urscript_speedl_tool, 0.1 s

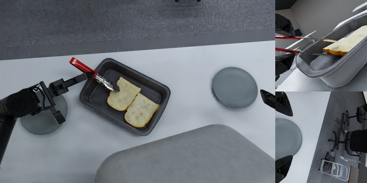R 464 649 246, -36 59 72, 90 1 44, 92. L -197 761 333, 79 29 55, -48 84 26, 40. Camera 870, 0 95 32, 100 0 0

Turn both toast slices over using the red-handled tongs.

speedl(in_tool([0.000, 0.000, 0.000, 0.00, 0.00, 0.00]), a=5) # right
rq_move(0) # right
speedl(in_tool([-0.016, -0.009, -0.010, 0.07, 0.00, -0.18]), a=5) # left
rq_move(144) # left
